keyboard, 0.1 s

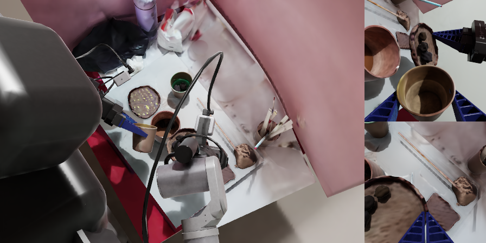R 75 1059 259, 17 87 47, 98 -9 -18, 4. L -89 1044 306, 85 33 -40, 13 -88 -45, 63. Camera 1208, 1 95 30, 100 -1 0

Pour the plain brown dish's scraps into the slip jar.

R> d3 f1 w20 k1 q5 l1 x4 L> a7 f9 w2 i8 e4 l4 x3
